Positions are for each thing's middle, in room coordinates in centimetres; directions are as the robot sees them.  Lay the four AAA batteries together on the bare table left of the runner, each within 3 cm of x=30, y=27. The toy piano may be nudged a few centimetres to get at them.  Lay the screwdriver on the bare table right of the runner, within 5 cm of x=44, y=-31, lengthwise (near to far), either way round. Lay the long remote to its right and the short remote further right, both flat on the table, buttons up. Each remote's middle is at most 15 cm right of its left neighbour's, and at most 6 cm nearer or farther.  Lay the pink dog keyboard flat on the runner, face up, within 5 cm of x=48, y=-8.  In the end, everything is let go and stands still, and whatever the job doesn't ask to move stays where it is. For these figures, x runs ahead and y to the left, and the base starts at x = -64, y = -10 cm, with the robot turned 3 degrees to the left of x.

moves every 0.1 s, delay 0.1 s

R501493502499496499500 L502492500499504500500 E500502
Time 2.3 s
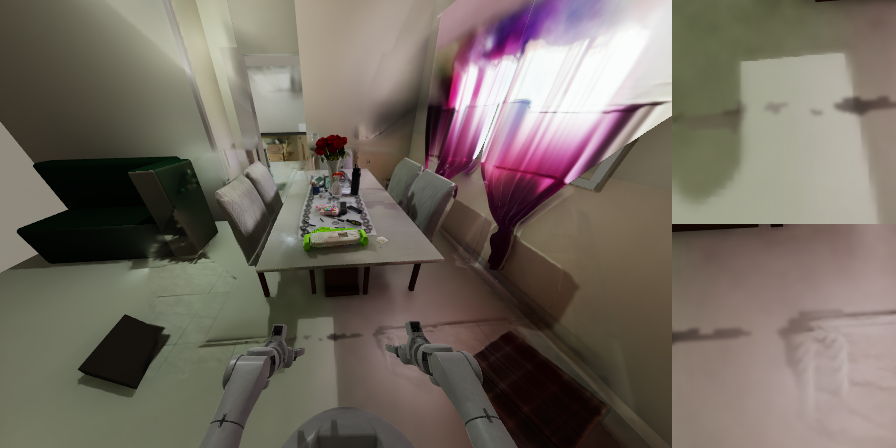C532 R565714353501585553600500499119e554611232 L447715353500586552600502498119e435611233 E500530

R502485503499492499500 L504484500498509501500
R506471508498485498500 L505470501498516502500
R508462510497479497500 L505460501498520503500
R513451513498475496500 L503451501499524504500
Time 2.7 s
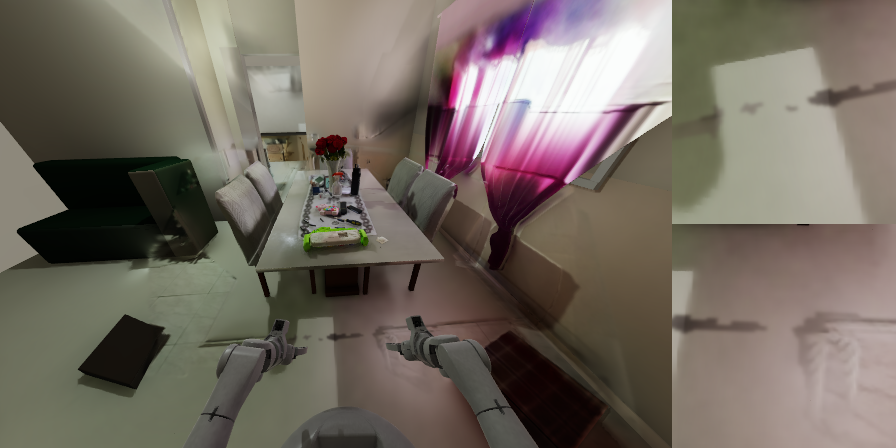C532 R565707354493586550599499515119e563612234 L451707352508587549598502481119e427609235 E500530

R514447513499473496500 L504446501499527504500
R516444514501472496500 L504443501500528504500
R516443513501472496500 L504441502501528504500
R515441512502473496500 L507440499502527504500
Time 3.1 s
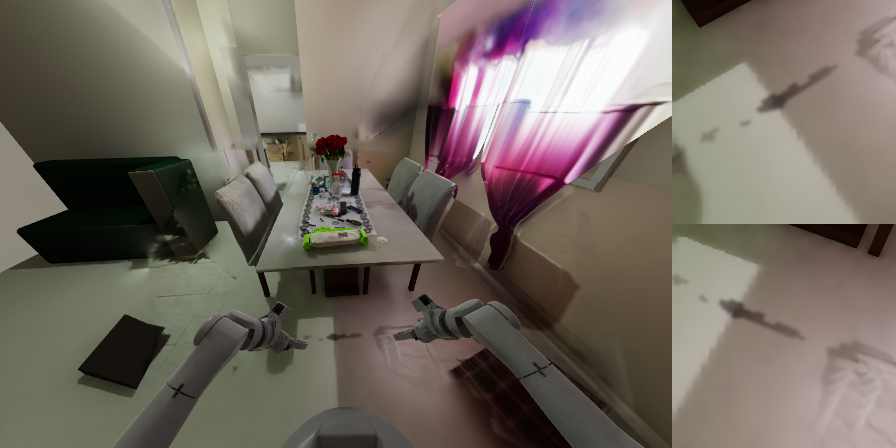C532 R569684358476588542584497555119e594604243 L457683351525588541581504442119e404596245 E500530

R514439512502474496500 L507439498502526504500
R513437510502474495500 L510438495502524504500
R512435509503475495500 L510436496503523505500
R511434507503477495500 L513436493503522505500
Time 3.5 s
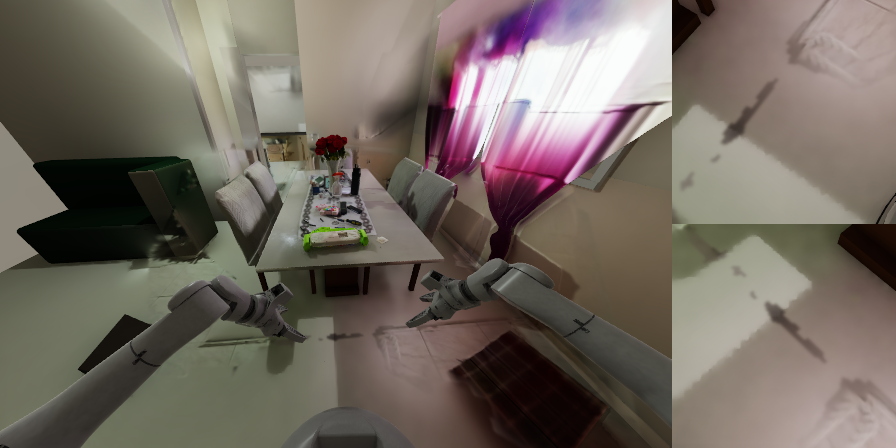C532 R572663360468588534562493578119e613590252 L461661349533588533560507420119e390580255 E500530

R510434505502477495500 L513435493502522505500
R510431505502478495500 L514435491502520506500
R509432503501480495500 L514432493503518506500
R508437503501483495500e516456522 L514437494502516505500
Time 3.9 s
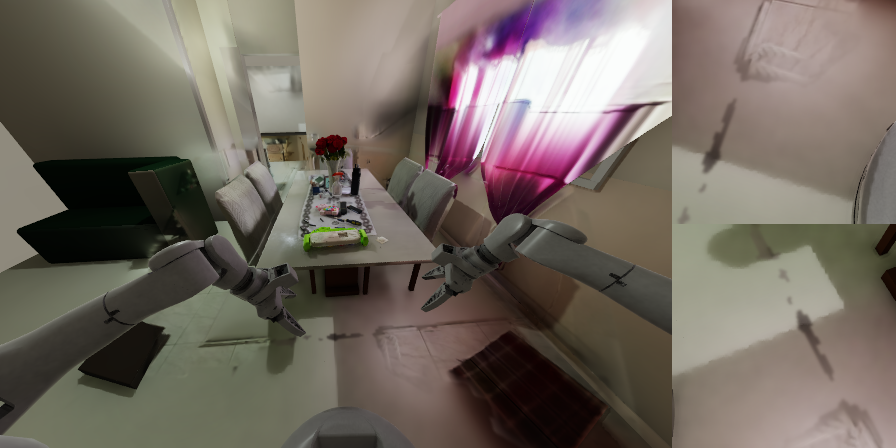C532 R575638360463590524534489593119e624573260 L469637342536590523532511406119e383561266 E500530

R507442505502485495500e513457519 L512442497502514504500e497449527
R508452506503490496500 L508454500502510503500e498457519
R505463506502493498500 L503463507504506503500
R502482502501496499500 L503480504503503501500
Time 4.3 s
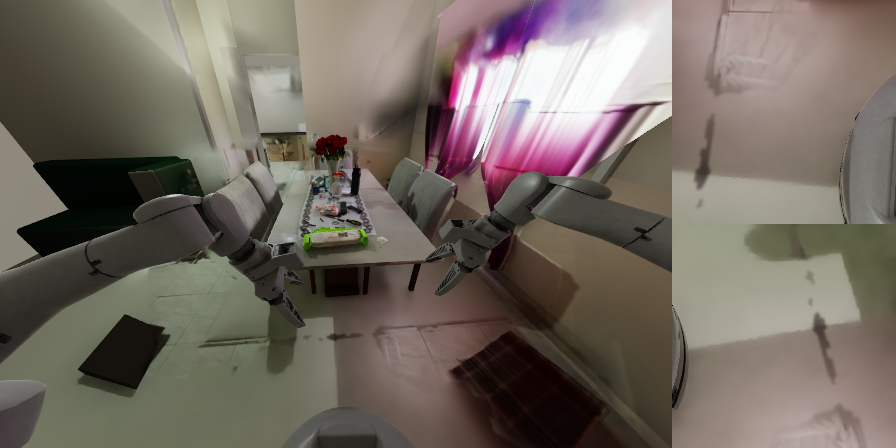C532 R577620359464592516514489598119e628559267 L474618339535592516514512402119e382545275 E500530

R503484508 L501491503
R501495503
R499498501
R499498501
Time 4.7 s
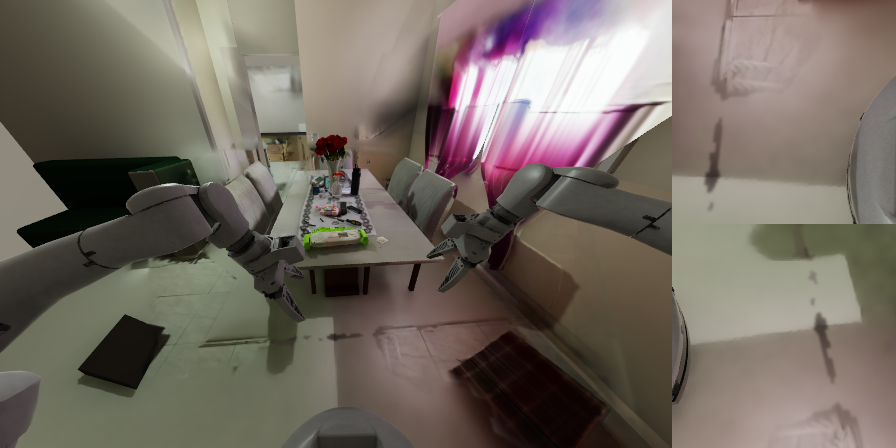C532 R578616361465592517513487598119e629556268 L474615339535592518513514402119e382542277 E500530

R498499501
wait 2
B505502499
B509504499
B514506499
B518507499
B520508499
B521509499
B521509499
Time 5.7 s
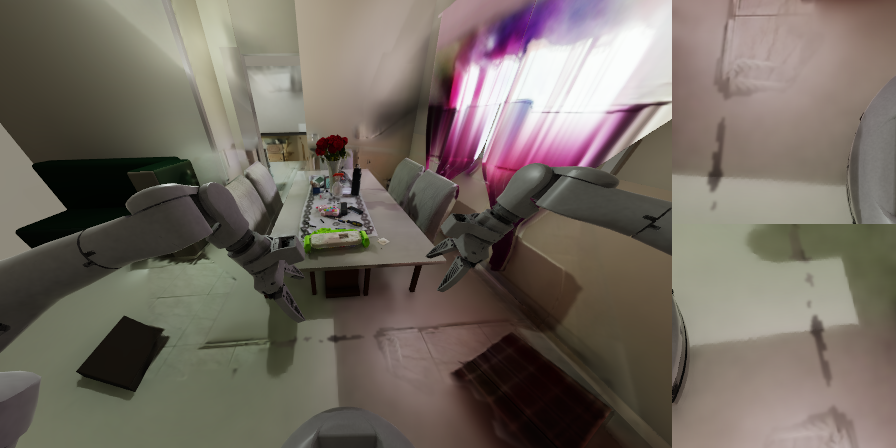C530 R575614362465592517513486598119e627554269 L472613341535592518513514402119e380540277 E500530

B521509499
B521509499
B521509499
B521509498
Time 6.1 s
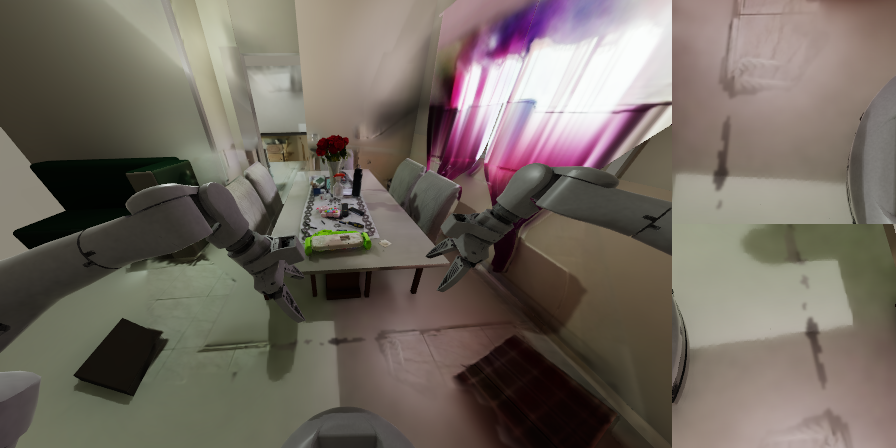C532 R574618362465592517512486598119e627558270 L471617340535592518514514402119e380544276 E500530

B521509498
B521510499
B521510499
B521510499
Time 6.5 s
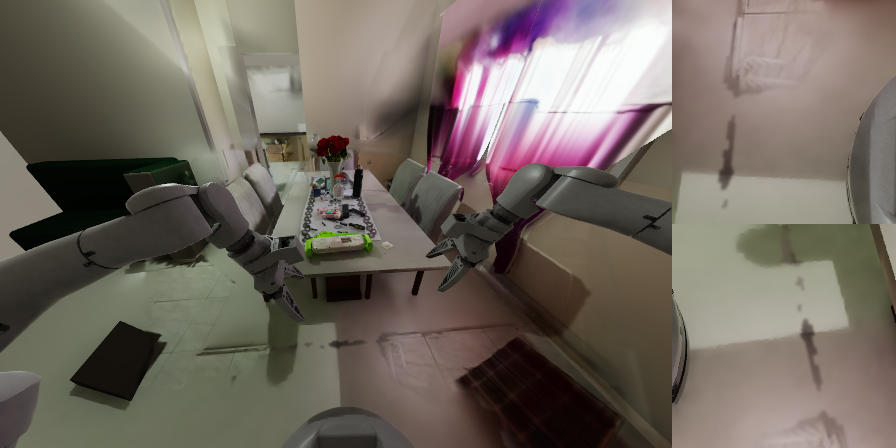C531 R577614361464592517512486598119e630554269 L473614338535592518515514402119e383541274 E500530

B521509498
B521509498
B521509498
B521509499
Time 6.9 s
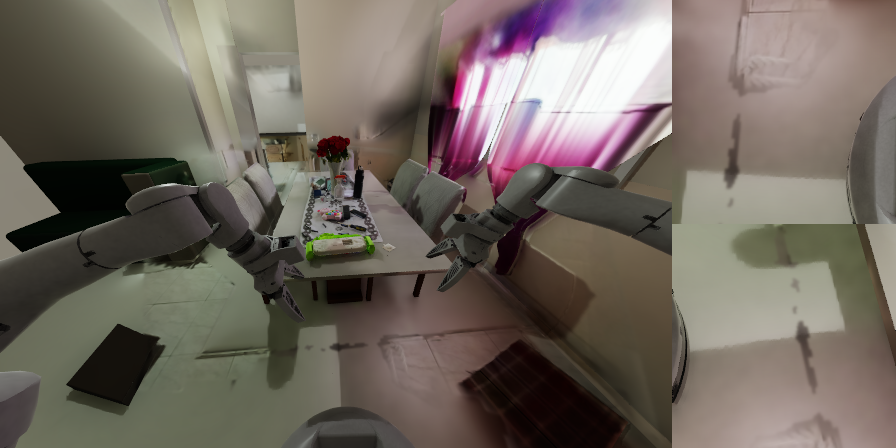C530 R578615365465592517512486598119e631555272 L475614342535592518514514402119e384541278 E500530

B521509499
B521509499
B521509498
B521509498
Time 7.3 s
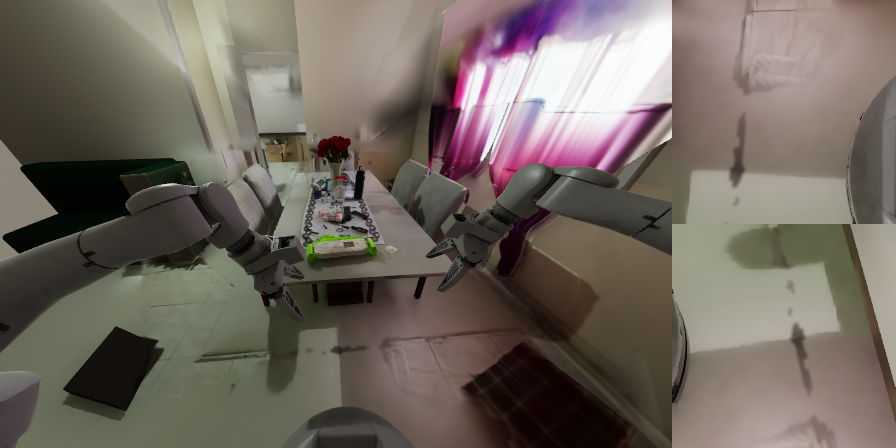C531 R578614361465592517512486598119e630554268 L474614339535592518514514402119e383541275 E500530

B521509498
B521510499
B521510499
B521510499
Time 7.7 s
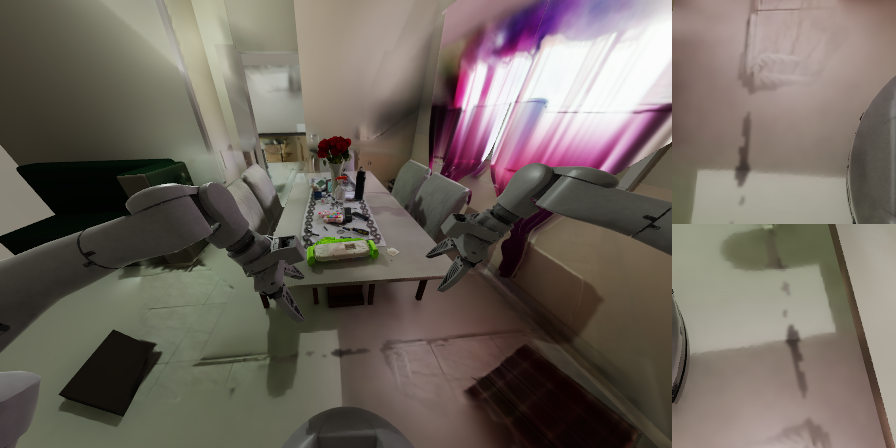C531 R577614362465592517512486598119e630554269 L474613339535592518514514402119e383540275 E500530

B521509498
B521509498
B521509498
B521509499
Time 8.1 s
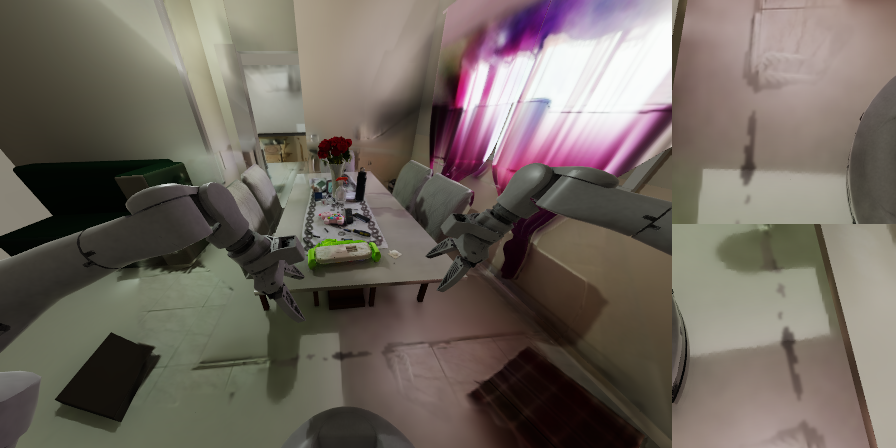C531 R579616361465592517512486598119e631556268 L475616339535592518514514402119e384543276 E500530

B521509499
B521509499
B520509499
B520509498
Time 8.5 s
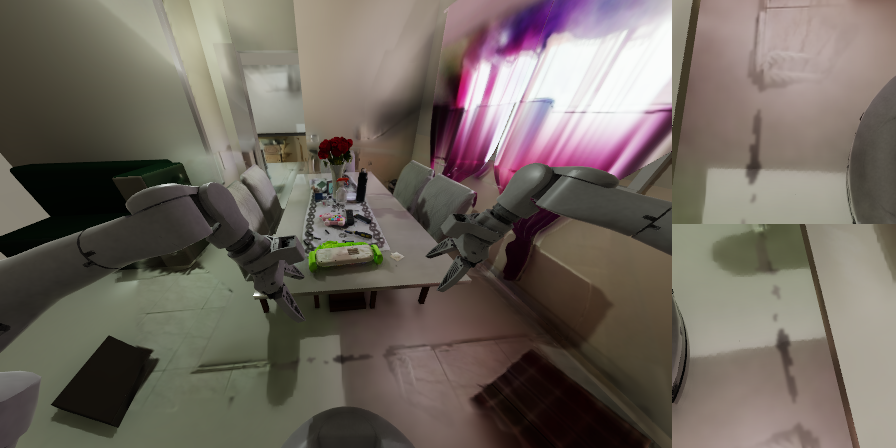C531 R577615362464592517511486598119e631554270 L474614339535592518515514402119e384541274 E500530

B520510498
B521510498
B521510499
B521509499
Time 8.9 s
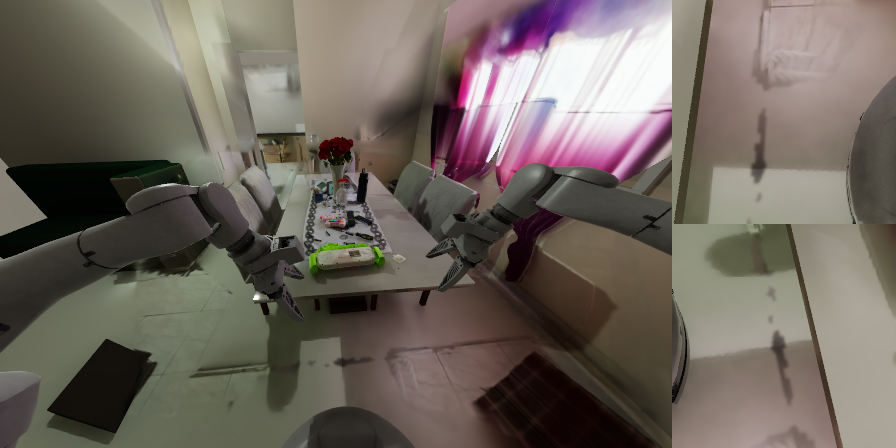C531 R577615359465592517512486598119e630555266 L474615337535592518514514402119e383542273 E500530

B521509498
B521509498
B521509498
B521509499
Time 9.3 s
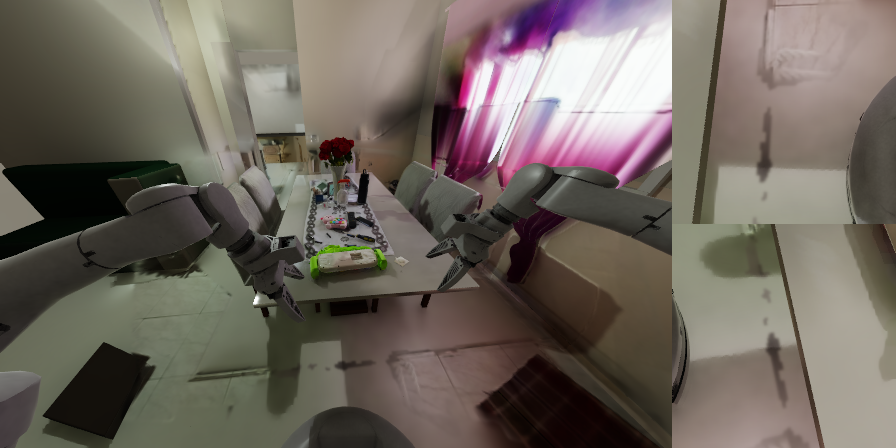C531 R573612363465592517513486598119e625552270 L470612341535592518514514402119e378539278 E500530

B521509499
B521509499
B521510498
B521510498
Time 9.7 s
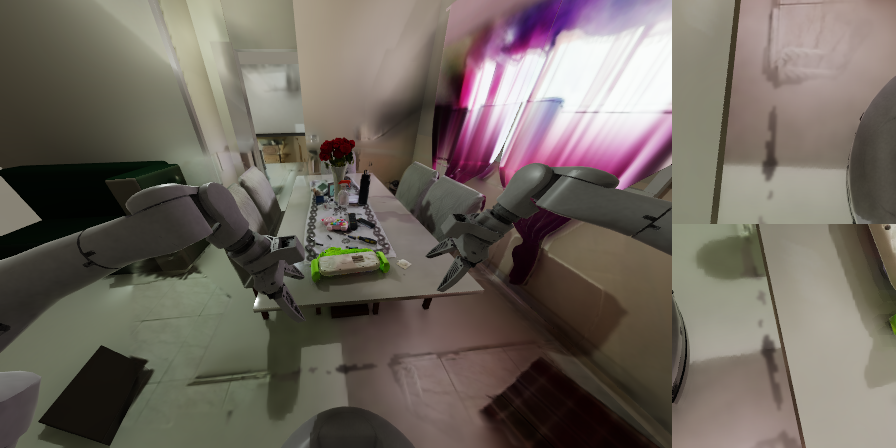C531 R577613361465592517513486598119e629553268 L473613340535592518513514402119e382540276 E500530

B521510499
B521509499
B521509499
B521509498
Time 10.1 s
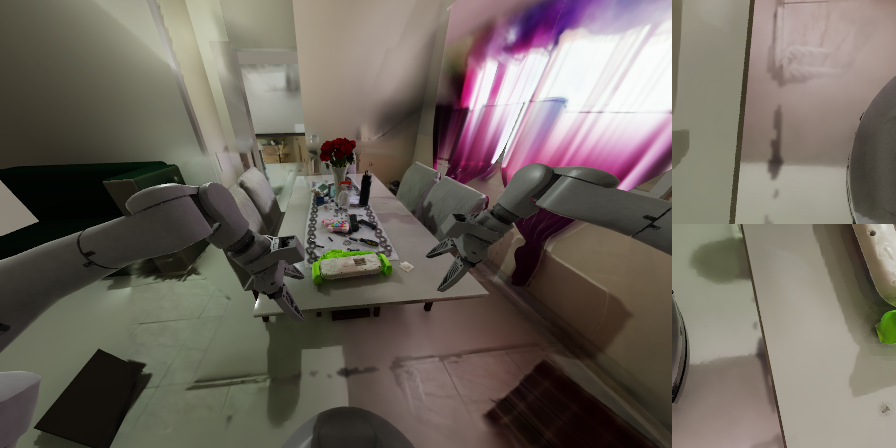C531 R577617361465592517512486598119e629557268 L473616338535592518514514402119e382543274 E500530

B521509498
B521509498
B521509499
B521509499
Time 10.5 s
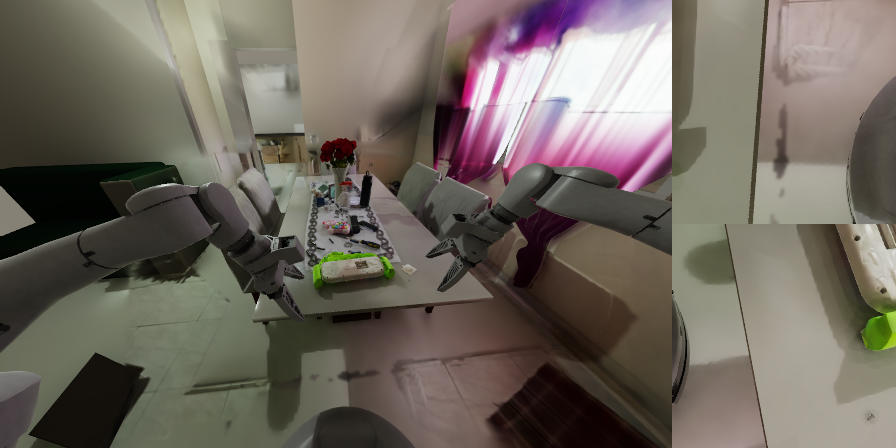C531 R578619362465592517512486598119e630559269 L475618340535592518514514402119e383545276 E500530

B521510499
B521510498
B521510498
B521509498
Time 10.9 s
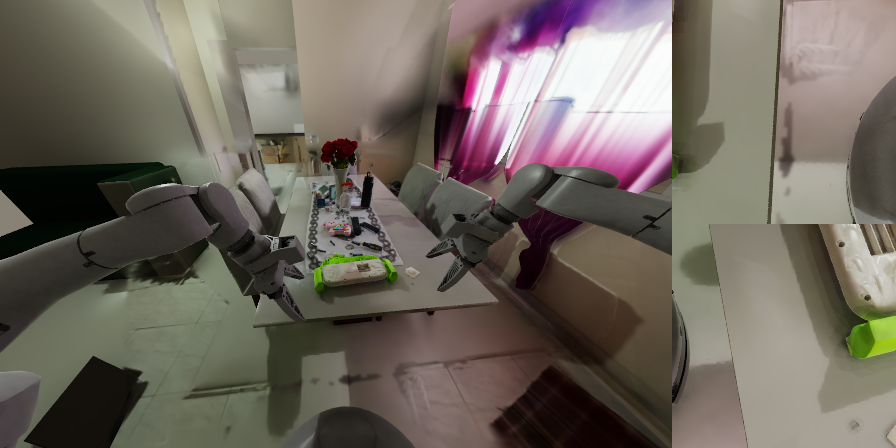C531 R578615364465592517512486598119e630555271 L474614341535592518514514402119e383541277 E500530

B521509499
B521509499
B521509499
B521509498
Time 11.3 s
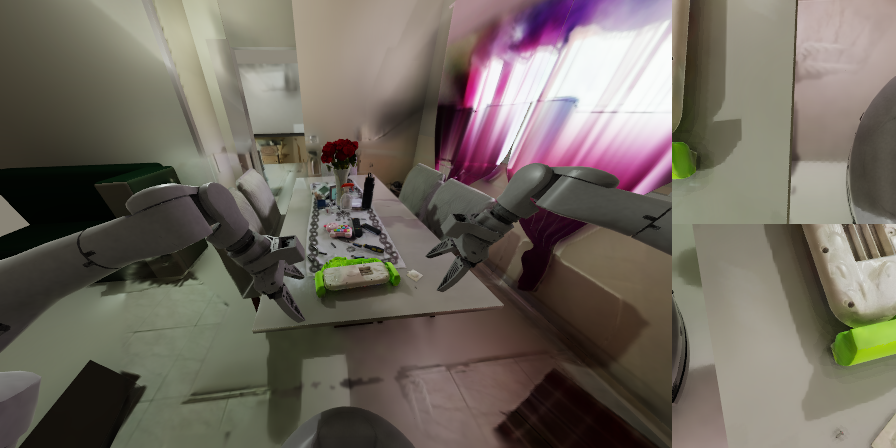C531 R576617359465592517513486598119e628556266 L472616338535592518513514402119e381543274 E500530

B521509498
B521509498
B521510499
B520510499
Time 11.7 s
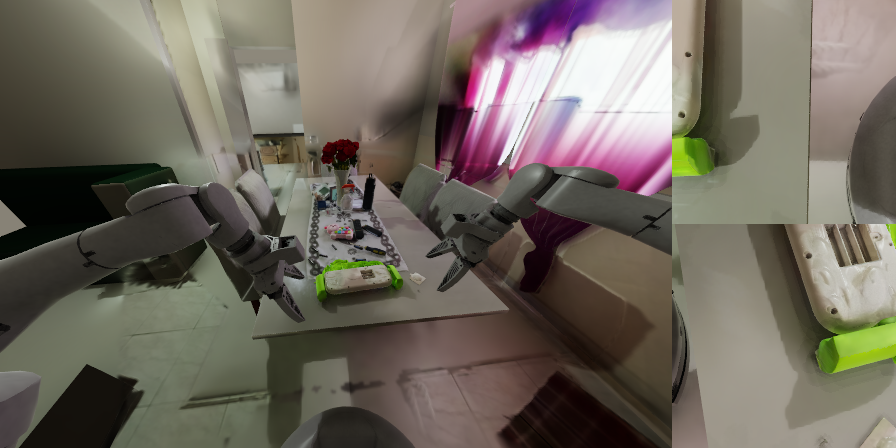C531 R578615361465592518513486598119e629555267 L474614339535592518513514402119e382541276 E500530

B520510499
B521509499
B521509498
B521509498
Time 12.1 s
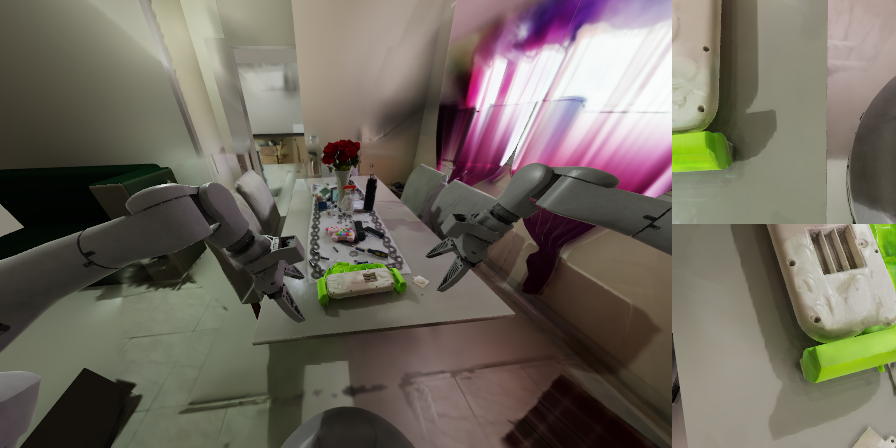C531 R577615362465592517513486598119e629555269 L474615340535592518514514402119e382542276 E500530

B521509498
B521509499
B521509499
B521510498
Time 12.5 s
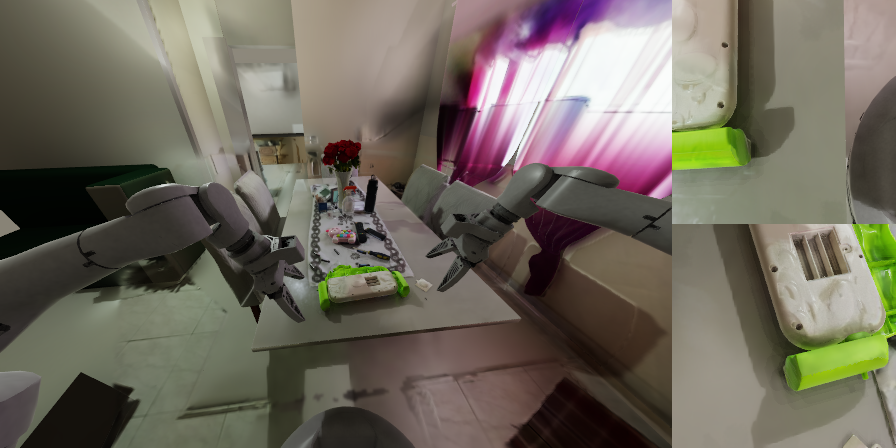C530 R579612363465592518513486598119e630552269 L475611341535592518513514402119e384538278 E500530

B521510498
B521510498
B521509499
B521509499
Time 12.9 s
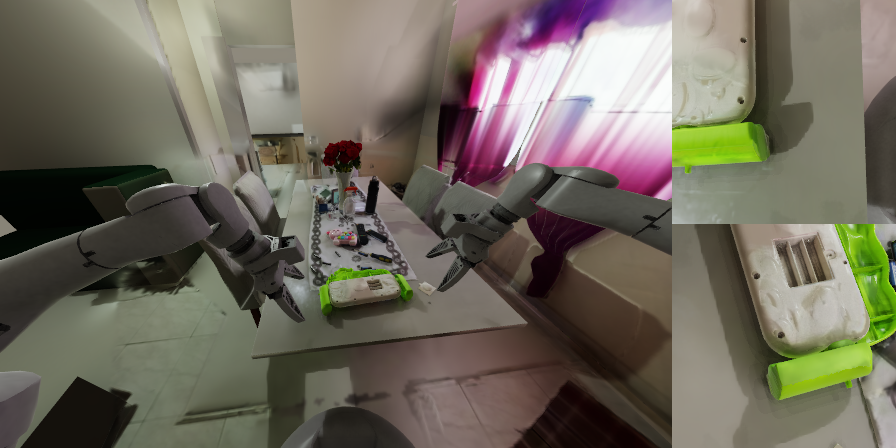C531 R579613362465592518513486598119e630553269 L475612341535592518513514402119e383539278 E500530

B521509499
B521509498
B521509498
B521509498
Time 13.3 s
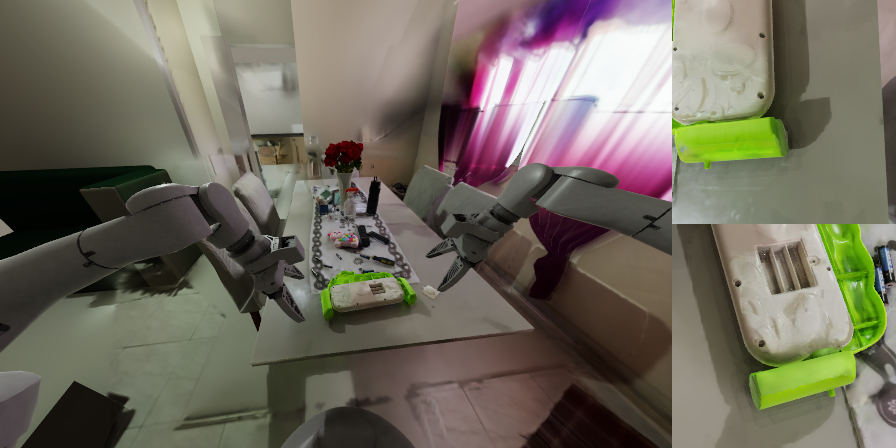C531 R576616364465592517512486598119e628556271 L473616342535592518514514402119e381543278 E500530

B521510499
B521510499
B521510499
B521510498
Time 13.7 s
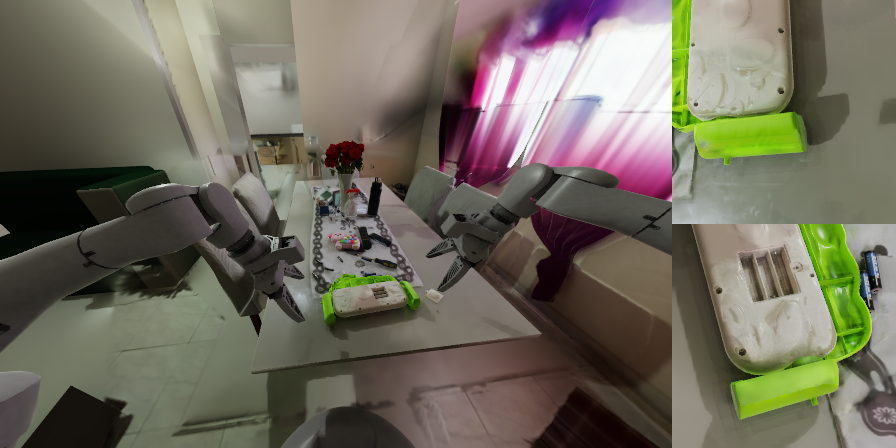C531 R577612362464592517511486598119e631552269 L474612338535592518515514402119e384539274 E500530

B521509498
B520509498
B520509499
B520509499
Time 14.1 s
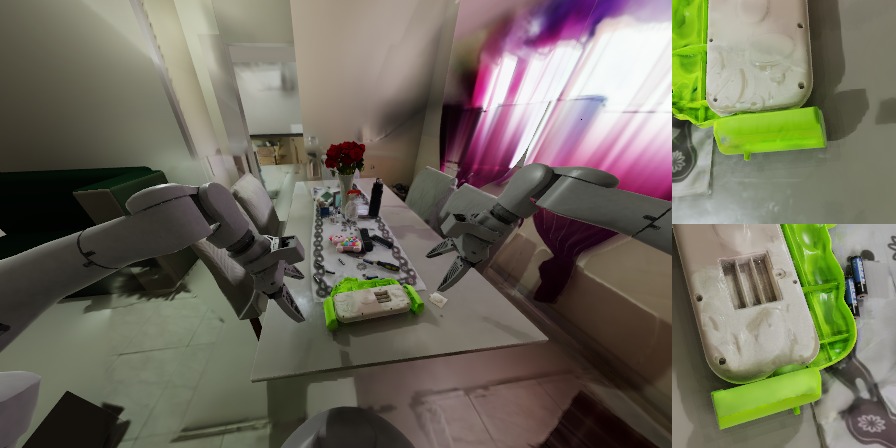C531 R576613363465592517512486598119e629553270 L473613340535592518514514402119e382540276 E500530

B521509499
B521509498
B521509498
B521510498
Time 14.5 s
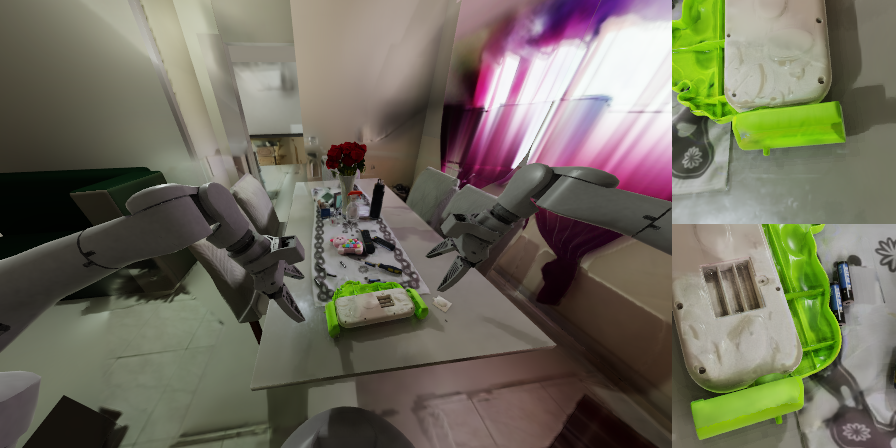C531 R578613364465592517512486598119e631552271 L475612341535592518514514402119e384539277 E500530

B521510499
B521510499
B521509499
B521509499
